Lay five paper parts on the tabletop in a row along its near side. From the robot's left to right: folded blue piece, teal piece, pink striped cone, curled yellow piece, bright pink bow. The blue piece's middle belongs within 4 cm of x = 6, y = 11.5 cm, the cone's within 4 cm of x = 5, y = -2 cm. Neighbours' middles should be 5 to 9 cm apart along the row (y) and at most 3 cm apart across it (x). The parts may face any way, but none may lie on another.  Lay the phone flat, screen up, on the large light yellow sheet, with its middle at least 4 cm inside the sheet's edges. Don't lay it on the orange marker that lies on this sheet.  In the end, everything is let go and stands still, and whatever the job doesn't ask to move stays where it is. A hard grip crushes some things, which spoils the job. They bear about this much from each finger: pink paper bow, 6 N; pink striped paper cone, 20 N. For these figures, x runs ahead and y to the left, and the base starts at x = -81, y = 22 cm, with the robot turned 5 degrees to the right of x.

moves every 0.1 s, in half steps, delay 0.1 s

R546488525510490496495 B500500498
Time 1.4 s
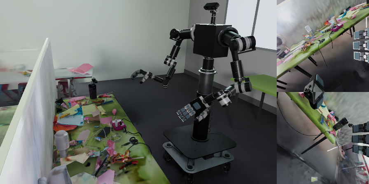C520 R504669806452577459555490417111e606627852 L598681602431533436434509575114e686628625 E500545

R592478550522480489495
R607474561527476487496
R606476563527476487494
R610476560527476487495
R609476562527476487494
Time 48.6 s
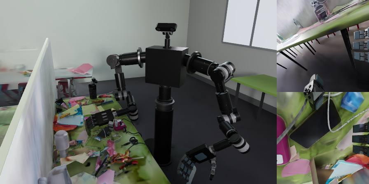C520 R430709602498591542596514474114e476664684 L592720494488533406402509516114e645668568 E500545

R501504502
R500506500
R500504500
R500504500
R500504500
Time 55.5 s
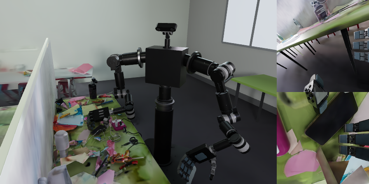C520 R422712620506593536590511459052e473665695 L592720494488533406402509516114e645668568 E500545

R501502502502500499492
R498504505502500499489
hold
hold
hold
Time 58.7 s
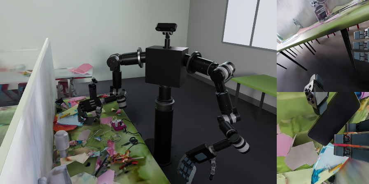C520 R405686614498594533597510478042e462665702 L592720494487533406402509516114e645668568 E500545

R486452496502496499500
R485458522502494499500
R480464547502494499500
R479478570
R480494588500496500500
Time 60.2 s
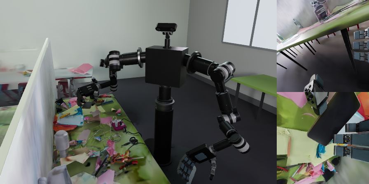C520 R389680679496594533599508489042e430604760 L592720494488533406402509516114e645668568 E500545

R477510601504494503500
R480516597503494501500
R480524593504494500500
R481534587504494500500
R485544577504492503500
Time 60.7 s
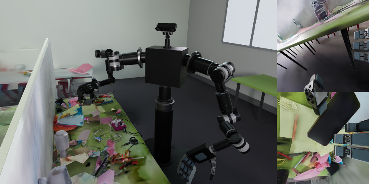C520 R384686702494594534599509493042e423587761 L592720494488533406402509516114e645668568 E500545

R488550570504492503500
R488556561503492501500
R488560554503492501500
R489562551503492501500
R492562548503492501500
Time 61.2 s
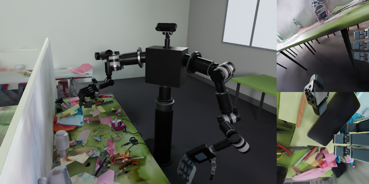C520 R381701719491593536600510501042e423592761 L592720494488533406402509516114e645668568 E500545

R496552534
R496542522
R498526508500498500511
R500512500500498500511
R499500498500500500519
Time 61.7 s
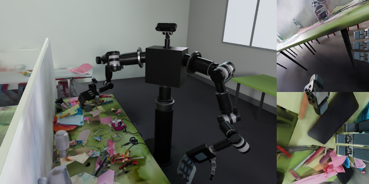C520 R379710724488592537599511504052e425600761 L592720494488533406402509516114e645668568 E500545

R502494499500500500518
R503492501500500500522
R504490500500500500516
R503494501
hold
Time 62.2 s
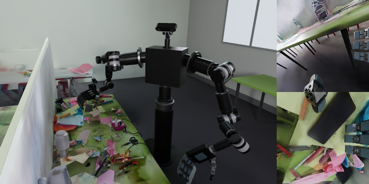C520 R380709724489592537599510504086e424598761 L592720494488533406402509516114e645668568 E500545

hold
hold
R504460473496504500500
R505422450491508500500
R508446418484514500486
R511480390480518502486
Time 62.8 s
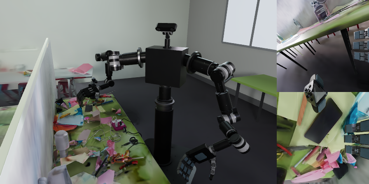C520 R381698714490594532599512497070e426597762 L592720494487533406402509516114e645668568 E500545

R512494375478520501493
R513498370478520501490
R513502377478520501493
R513502377478520501490
R510526401482516501496
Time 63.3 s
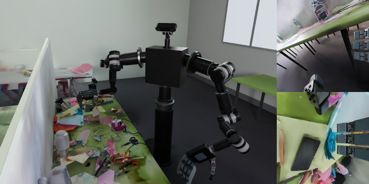C520 R384698681492598515597511477053e435616759 L592720494487533406402509516114e645668568 E500545

R508546418484512500495
R507528458493506499500
R502506487
hold
hold
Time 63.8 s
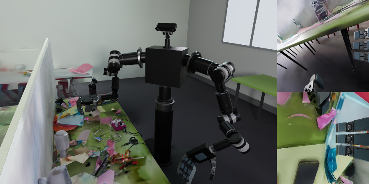C520 R386704670494599509595508471048e442632752 L592720494488533406402509516114e645668568 E500545

hold
R496528502
R495558503
R496548502
R498532501
R502518499499500503488
R505508497499500503488
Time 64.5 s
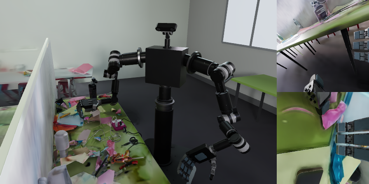C520 R385714671493599509595510471035e443636749 L592720494488533406402509516114e645668568 E500545

R506504499500500500496
R504502500500500500494
R503500501500500500496
R504500498500500500494
hold
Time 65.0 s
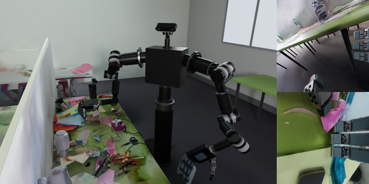C520 R386714671493599509595510471024e443637749 L592720494488533406402509516114e645668568 E500545

hold
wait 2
R498494501
R495488503501498497500
R483478502
R470470503
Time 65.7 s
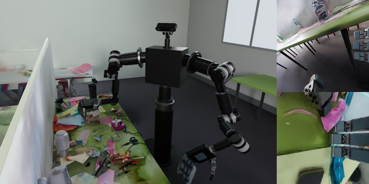C520 R385712671493599509596509472024e442635750 L592720494488533406402509516114e645668568 E500545

R465466503
R465466503
R480482502
R496496500
hold
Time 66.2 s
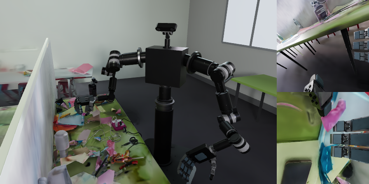C520 R378705671493599509596509472024e438628754 L592720494488533406402509516114e645668568 E500545

hold
R530494538
R561486579500498500500
R572490595501496502500
R575498598
R576500600503496501500
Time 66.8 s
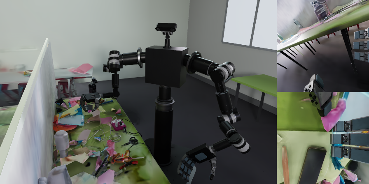C520 R392704689493599508596509474024e442620759 L592720494488533406402509516114e645668569 E500545

R576500600
R576502600502496499500
R575500598500496500500
R574500599501496502500
R575502596
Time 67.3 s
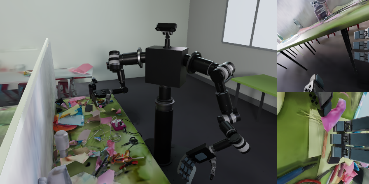C520 R413704715493599508597509478024e451612763 L592720494488533406402509516114e645668568 E500545

R573508593503496501500
R569514590
R541536555
R516556521
R503540505500498500507
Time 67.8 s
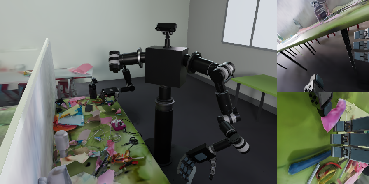C520 R427712733493599509597509480027e461615761 L591720494487533406402509517114e645668568 E500545

R498520501500498500507
R496504500500500500518
R493492499500500500517
R494494501
hold
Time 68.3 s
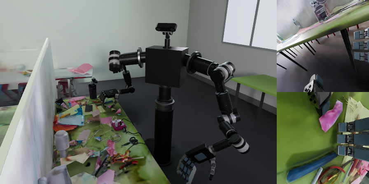C520 R426713733492599508598509480047e462617761 L591720494487533406402509517114e645668568 E500545

hold
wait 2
R505476497
R510452497
R517436473500480500500
R523430451503458501500
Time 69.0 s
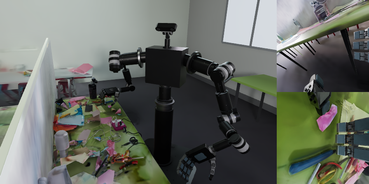C520 R428702730491599509599510490047e455609763 L591720494487533406402509517114e645668568 E500545

R525434438504446503500
R530438429503440501500
R527442421504440500505
R525444413504440500505
R521456402503440501500
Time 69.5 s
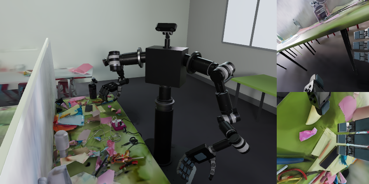C520 R436686709485599506590510543052e430596763 L591720494487533406402509517114e645668568 E500545

R516464388503442501500
R510478385504448500500
R510486381504452500500
R505492381503454501500
R504496379503456501500
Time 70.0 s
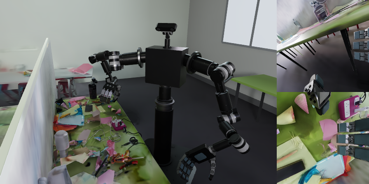C520 R439682681483599503564509576052e403591750 L591720494487533406402509517114e645668568 E500545

R503500380503458501505
R502498378502460499505
R494506380501466497500
R486510378499472498500
R478516380497482495500
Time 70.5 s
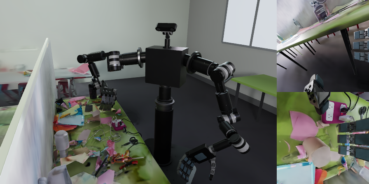C520 R438683648485599499536507593057e384594730 L592720494487533406402509517114e645668568 E500545

R473522383496488493500
R464526383495494491500
R460528380493498492500
R461530382493500492500
R465528385495498491500
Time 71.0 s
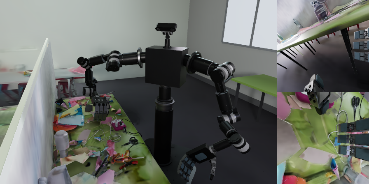C520 R429691615497600496531505595057e384614722 L592720494488533406402509516114e645668568 E500545

R472524381494496497500
R482526387496494502500
R497526394499488512500
R515528401501482518500
R524524403503480523500
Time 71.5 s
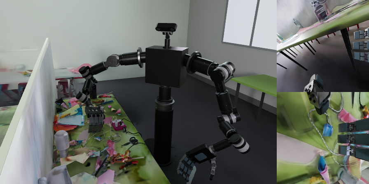C520 R428699590494600496522506597057e387632708 L592720494488533406402509516114e645668568 E500545

R533522407505478527500
R517514448502486520500
R501498481498496508500
hold
hold
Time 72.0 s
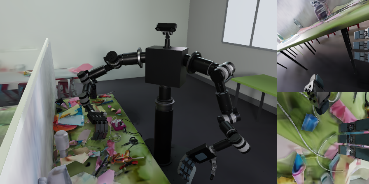C520 R432702578482598497511505599057e387638694 L592720494488533406402509516114e645668569 E500545

hold
hold
R487518523
R475534546
R464544535
R456550515501498497500
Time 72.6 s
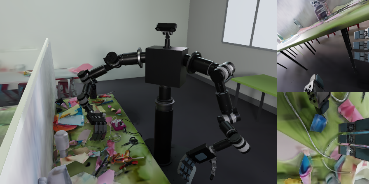C520 R426708584481598497511505599057e387638697 L592720494488533406402509516114e645668568 E500545

R472528504
R496506502
hold
hold
R499502498
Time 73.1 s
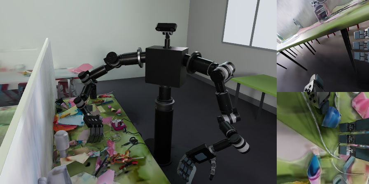C520 R422712585481598497511505599057e388639697 L592720494488533406402509516114e645668568 E500545

R497504499
R497504499
hold
R500502500
R500504500
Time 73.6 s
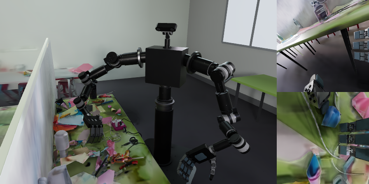C520 R422713585482598497511505599057e389640696 L592720494488533406402509516114e645668568 E500545

R500506500
R501504502
R500500500
R500500500
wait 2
R500502500500500500495
R499504498500500500495
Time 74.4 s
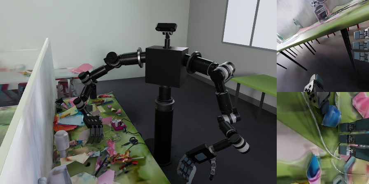C520 R422713584482598497511505599051e389640696 L592720494488533406402509516114e645668568 E500545

R501504497500500500493
R501504497500500500492
R499504498500500500494
R499504498500500500492
R500506500500500500494
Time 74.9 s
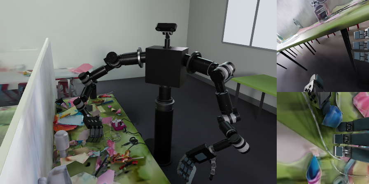C520 R422714584483598497511505599032e389641695 L592720494488533406402509516114e645668568 E500545

R500506500500500500492
R500504500500500500490
R500502500501500502488
hold
hold
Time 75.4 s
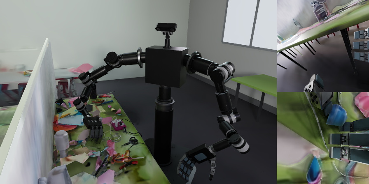C520 R423715584483598497511505599017e390641695 L591720494487533406402509517114e645668568 E500545

hold
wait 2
R501490497
R503480494
R508462482
R511446471
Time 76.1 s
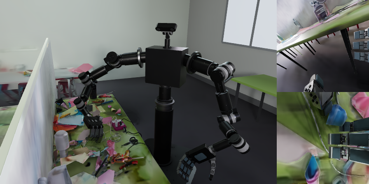C520 R424711583482598498511504599017e389640695 L591720494487533406402509517114e645668568 E500545

R507466483
R497492495
hold
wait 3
R492464539497514486500
R485426577494528472500
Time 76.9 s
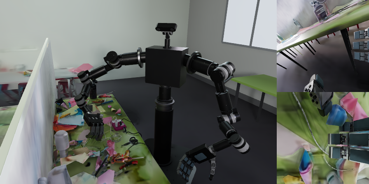C520 R424703582485599496515506599017e386634699 L592720494488533406402509516114e645668568 E500545

R500432602498524476500
R520448617501516486500
R531460622503510494500
R541462619504506500500
R544466619504504500500
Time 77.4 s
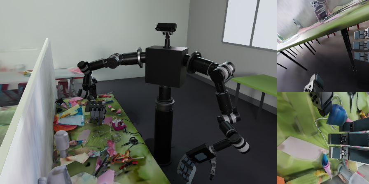C520 R429688611493600495529507595017e382615719 L592720494488533406402509516114e645668568 E500545

R546468618504504500500
R547470616505510502500
R548480617505514502500
R551498616505524502500
R557514614505534502500
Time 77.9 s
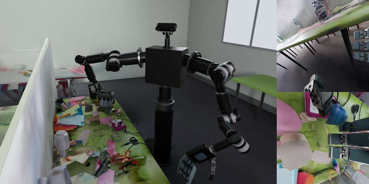C520 R441682641487599498539507592017e384600728 L592720494488533406402509516114e645668568 E500545

R560532606505544502500
R561546601506552503500
R558558587505556504500
R553568578504560503500
R546580555502562499500
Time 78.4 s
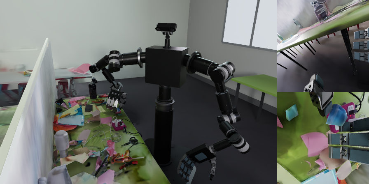C520 R456698669486598511580505559017e420619751 L592720494487533406402509516114e645668568 E500545

R536586533500564500500
R525576516500550500500
R517564511499536498500
R506540503499518498508
R504518498500504500508
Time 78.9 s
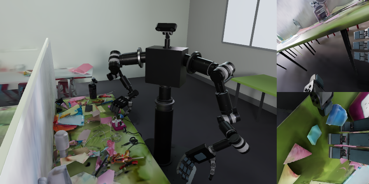C520 R461714673491598515595505529023e450632755 L591720494487533406402509517114e645668568 E500545

R499502498500500500518
R499492498500500500518
R504488500500500500522
R506488503500500500517
R504492503500500500505
